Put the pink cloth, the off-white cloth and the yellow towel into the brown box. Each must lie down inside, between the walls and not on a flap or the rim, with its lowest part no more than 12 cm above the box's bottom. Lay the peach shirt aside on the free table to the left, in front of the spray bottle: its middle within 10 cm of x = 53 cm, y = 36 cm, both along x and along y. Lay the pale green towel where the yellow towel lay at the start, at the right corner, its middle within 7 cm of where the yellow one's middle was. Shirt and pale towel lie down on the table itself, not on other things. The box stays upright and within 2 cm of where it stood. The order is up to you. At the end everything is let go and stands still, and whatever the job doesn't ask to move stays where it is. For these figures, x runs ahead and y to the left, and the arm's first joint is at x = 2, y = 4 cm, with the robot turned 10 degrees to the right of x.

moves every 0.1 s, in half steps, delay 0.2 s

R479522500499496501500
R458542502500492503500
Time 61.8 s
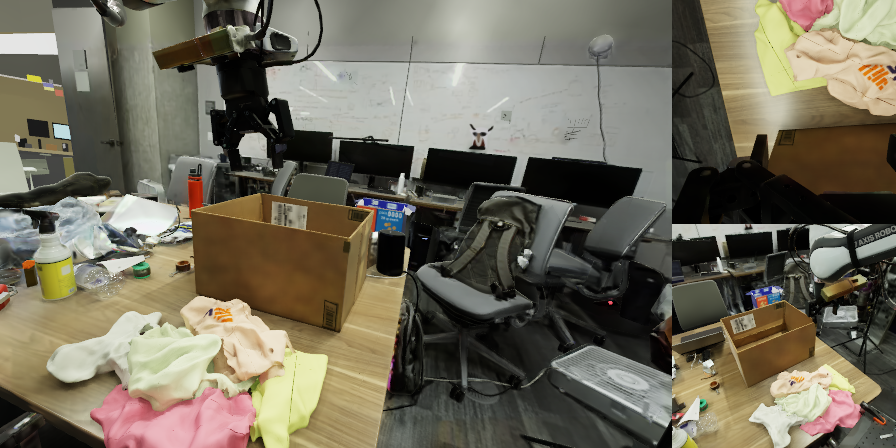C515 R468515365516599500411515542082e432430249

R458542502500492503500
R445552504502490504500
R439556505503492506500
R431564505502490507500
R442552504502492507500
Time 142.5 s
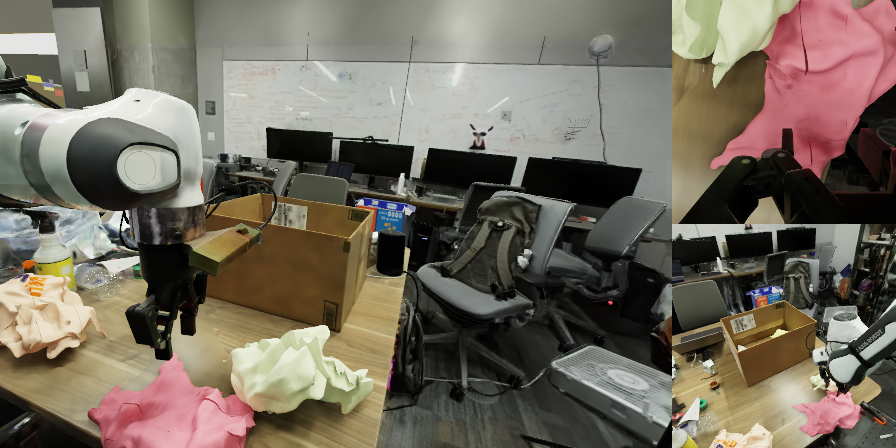C515 R445579336500600499491499400048e431430258

R479494473504486501500
R480494471504488501500
R482494473504488501500
R483492474503490500500
R489492477503492500500
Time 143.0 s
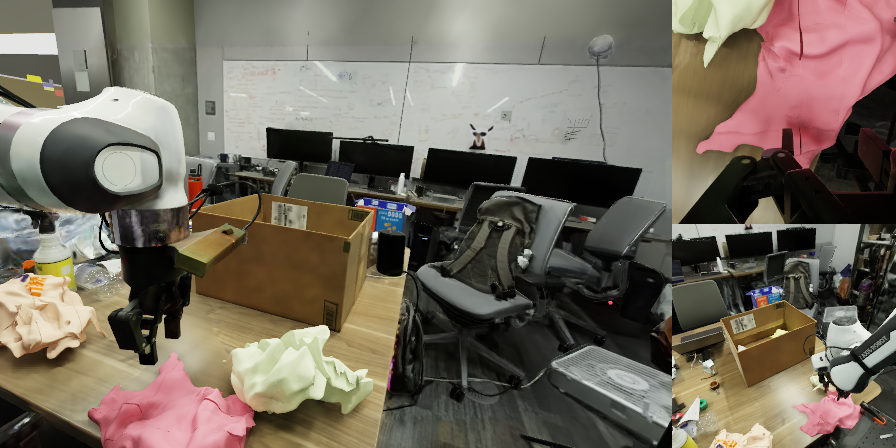C515 R440580334500600499497499400048e430430256

R495492479503494500500
R499492480
R499492480
R499492480
R499492480
R501492484
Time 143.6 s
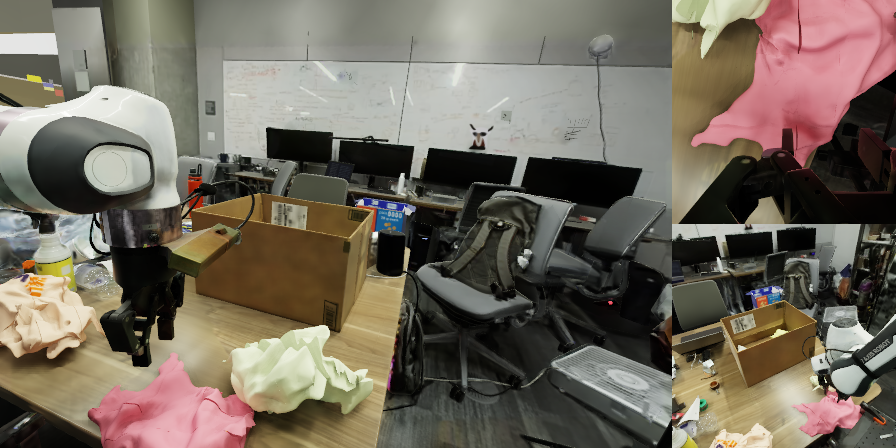C515 R439580333500600499500499400048e429430255

R502492489
R503494494
R504496498
hold
hold
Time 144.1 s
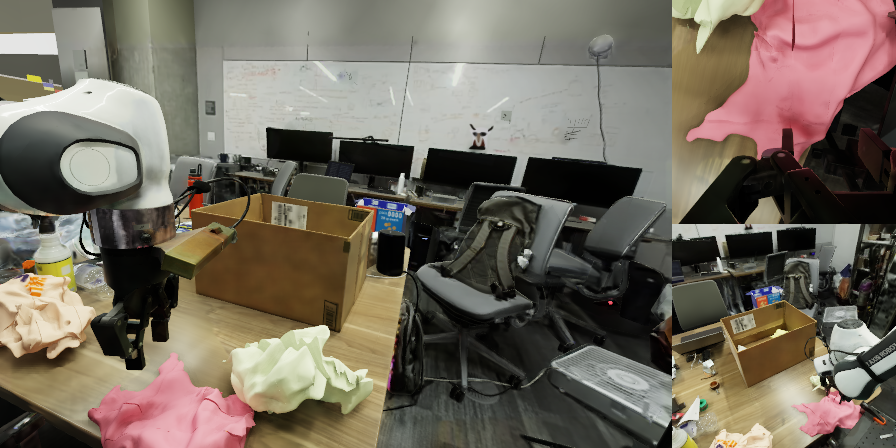C515 R438579331500600501502501400048e428430250

hold
hold
R499504501
R497504500
R497504503
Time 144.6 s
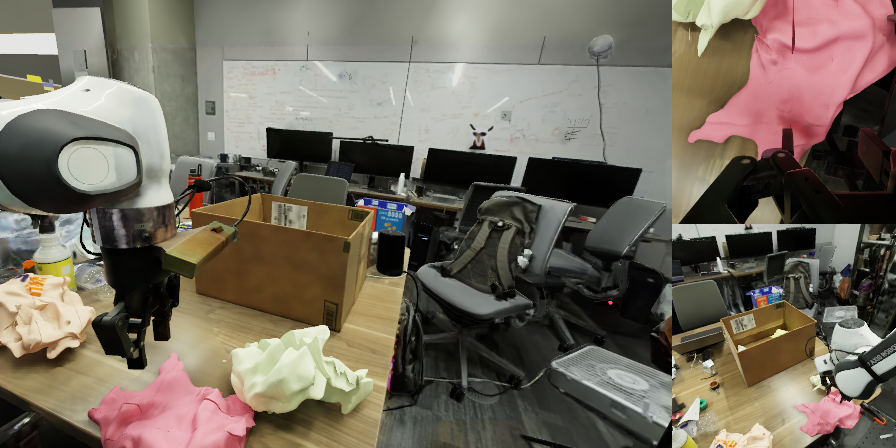C515 R439579330500600501501501400048e427430250

R497504503
R497502503
R499502504
R499500504
hold
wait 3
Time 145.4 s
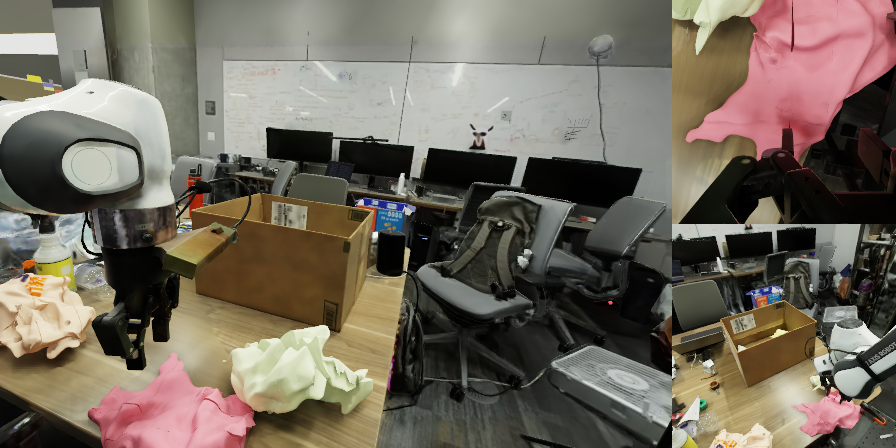C515 R439579331500600500502500400048e428430251

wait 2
R497530497
R493560496500504500500
R491572498
R493592496
R493600496
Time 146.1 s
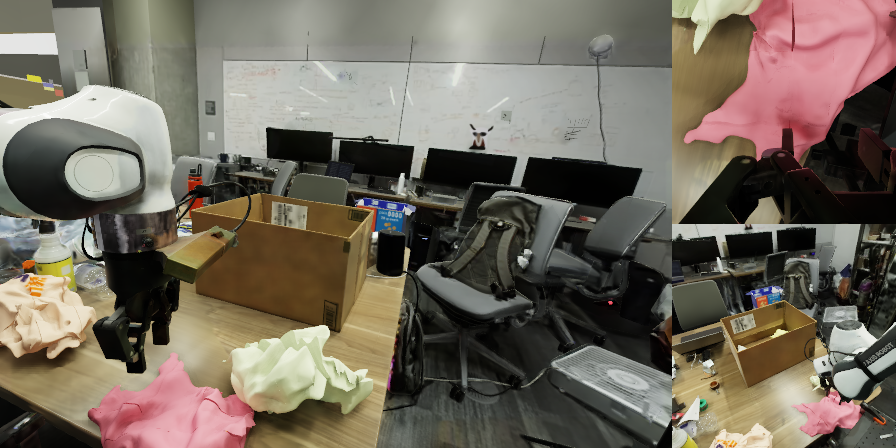C515 R438582331500600500501500400048e429430255

R493600499
R489584501
R485574505503504506500
R486562509503506506500
R486554509504504504500
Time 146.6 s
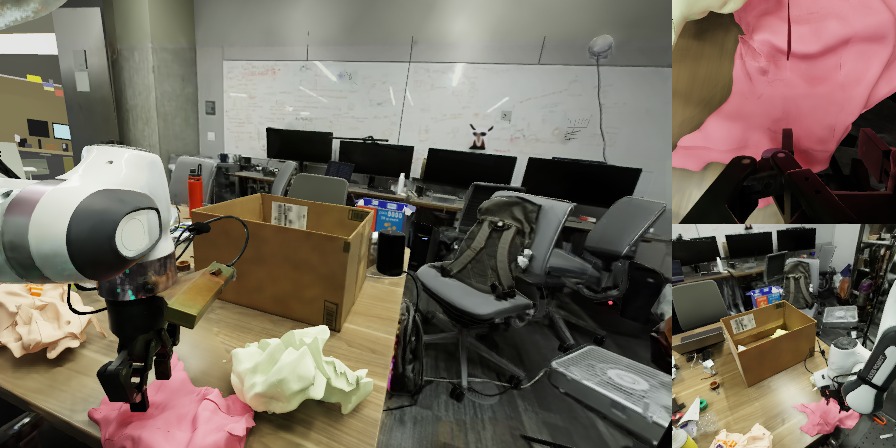C515 R439596329502600499502499400048e438433276

R481546510
R479538508
R478526507
R481522507
R482518505
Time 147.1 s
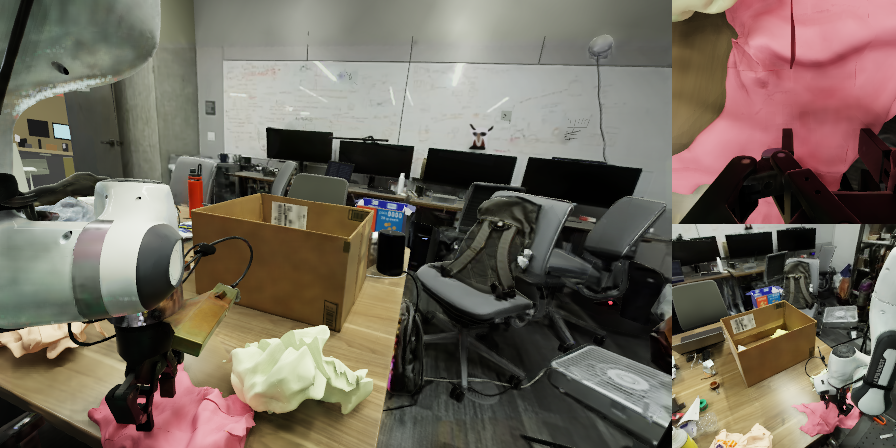C515 R440605329501600499501499400048e443438290

R483518504
R482516502
R482514502
R482512502e497514524
R482508502e501510517
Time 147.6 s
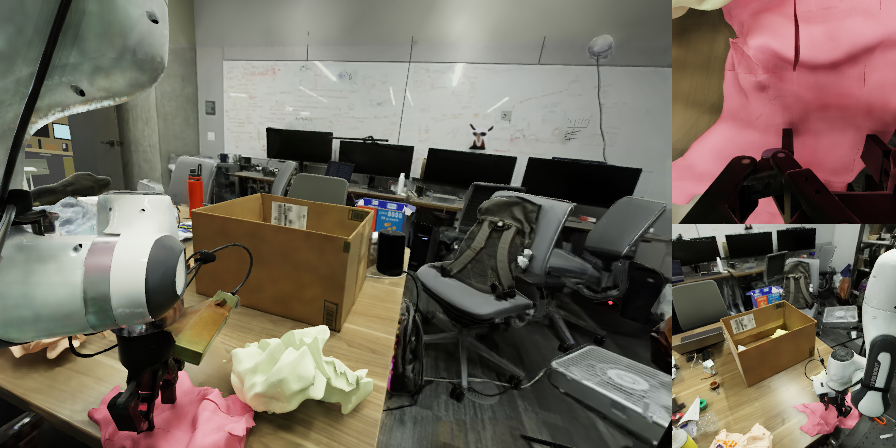C515 R440608330501600499501499400048e441441295

R483504504
R485502502503504503460
R482500502504504504460
R483498501504502504460
R484498499503502503464
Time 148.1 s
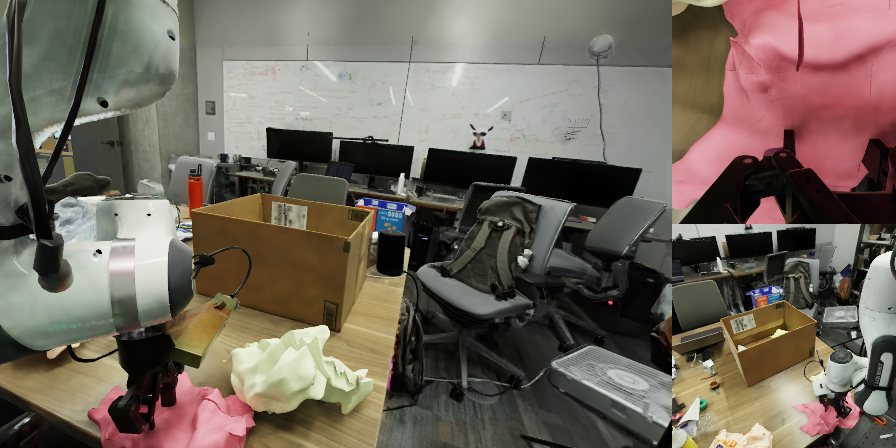C515 R439610330502600499501499400041e442442298

R489498498501502501472
R491498498501500501479
R494498497501500501479
R497498497500500500479
R498498496
